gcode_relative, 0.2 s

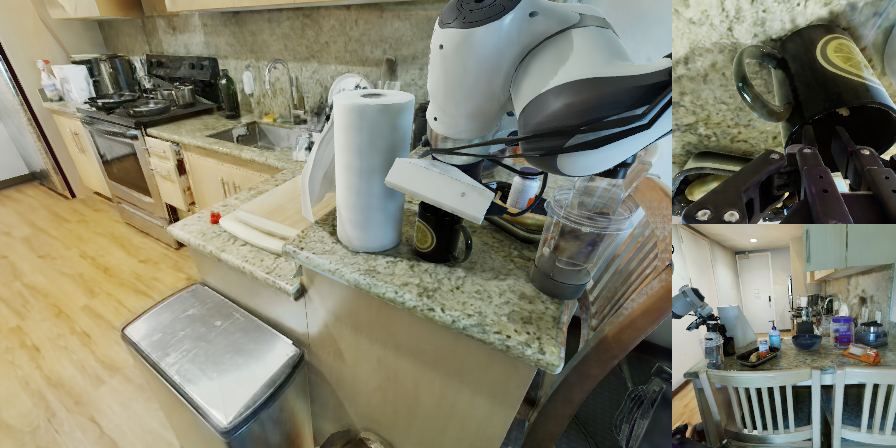R 553 127 95, 23 -41 -88, 96 25 14, 18. Camera 266 594 381, 69 -51 -52, -60 -80 -2

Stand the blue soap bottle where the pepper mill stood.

G91 G1 X-3.2 Y-5.0 Z19.8 A0.7 B0.6 C0.0 S18.2
